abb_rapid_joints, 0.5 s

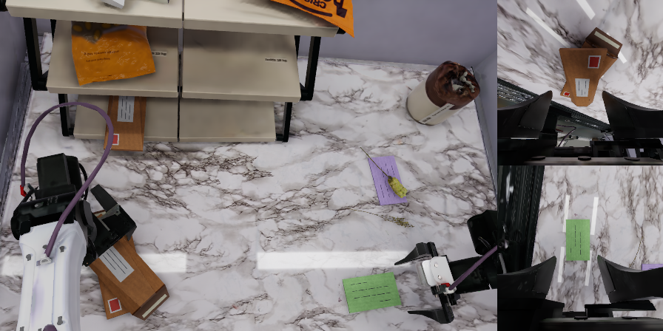R joints -7 86 46 -67 -46 -113, 193 -227 71, -10 74 -67, 99 14 0, 88. L joints 14 94 63 -54 -2 -29, 263 366 73, 7 7 -99, 68 -74 0, 104. Camera 144 210 858, 35 -15 -92, -3 -99 15
T_ROB_R: MoveAbsJ [-7.5,86.1,46.3,-66.5,-45.9,-112.7], vmax, fine, tool0;
T_ROB_R: g_MoveTo 88.1;
T_ROB_L: MoveAbsJ [14.1,93.8,62.9,-53.6,-2.4,-28.5], vmax, fine, tool0;
T_ROB_L: g_MoveTo 103.6;

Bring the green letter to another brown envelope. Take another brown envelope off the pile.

T_ROB_R: MoveAbsJ [-7.4,89.4,42.5,-57.1,-45.9,-111.8], vmax, fine, tool0;
T_ROB_R: g_MoveTo 89.1;
T_ROB_L: MoveAbsJ [15.1,97.4,62.8,-48.5,0.5,-28.0], vmax, fine, tool0;
T_ROB_L: g_MoveTo 103.7;
